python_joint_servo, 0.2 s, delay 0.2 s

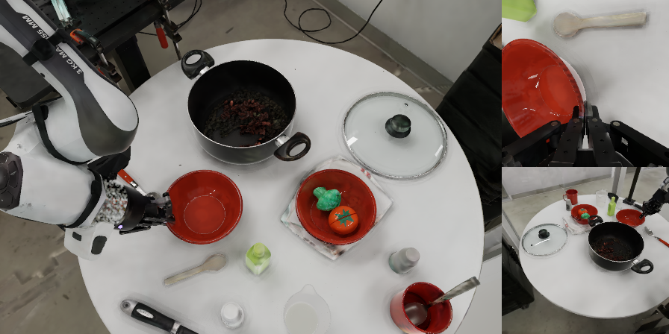R joints -57 64 28 -94 0 148 -16, 583 -266 57, 19 40 -90, -39 -81 -44, 3. Camera 878 -336 774, -32 34 -89, 74 68 -1
arm.servo_j([-0.993, 1.120, 0.480, -1.637, -0.006, 2.577, -0.279])
arm.gripper.move(0.003)

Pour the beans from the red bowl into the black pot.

arm.servo_j([-0.999, 1.181, 0.494, -1.579, 0.011, 2.572, -0.286])
arm.gripper.move(0.000)
